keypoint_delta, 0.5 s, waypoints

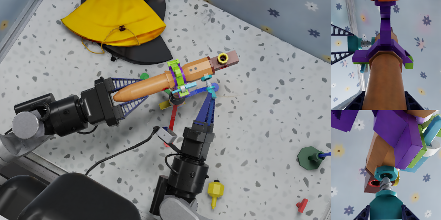R 109 1005 220, 21 -19 96, -33 -94 -11, 33. L -57 1011 240, 94 -6 32, -32 -1 95, 40. Camera 1317, 0 98 18, 100 0 0

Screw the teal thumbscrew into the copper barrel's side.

R498500507489468495511530503 L500500500513500462487500538
